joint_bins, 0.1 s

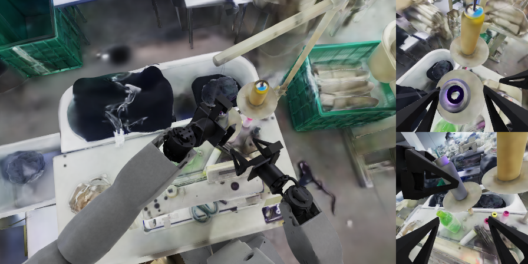R joints 42 9 -7 142 -15 -32 3, 364 -237 337, 93 2 -36, -10 -95 -31, 89. L joints 60 26 -82 -105 64 41 2, 470 -226 374, 11 -77 -63, -98 -19 6, 78. Camera 329 -40 1041, 21 -14 -97, -55 -83 0

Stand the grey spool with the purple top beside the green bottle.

128 128 128 128 128 128 128 253 128 128 128 128 128 128 129 219
